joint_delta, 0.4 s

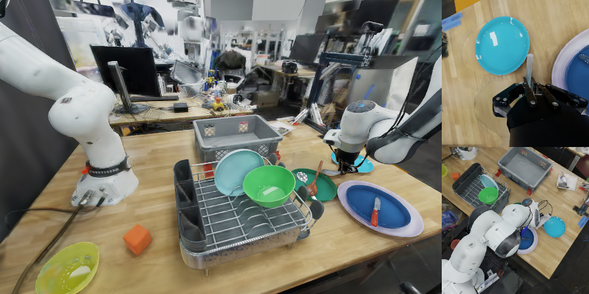R joints -6 46 -4 -111 -50 160 -36, 599 -123 24, 11 -35 -93, -95 23 -20, 15. Camera 170 565 528, 81 -24 -54, -27 -96 2

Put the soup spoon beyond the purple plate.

R500500499500499500501513
